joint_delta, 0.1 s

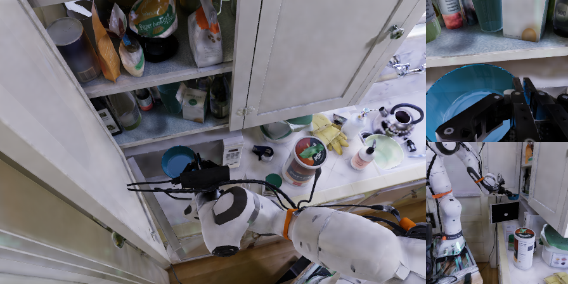R joints 8 -12 9 -143 -107 141 -42, 581 76 378, 85 -38 -36, -45 -89 -11, 4. Camera 223 304 1314, 35 -29 -89, -64 -77 0

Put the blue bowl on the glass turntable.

R499555498503416499596496
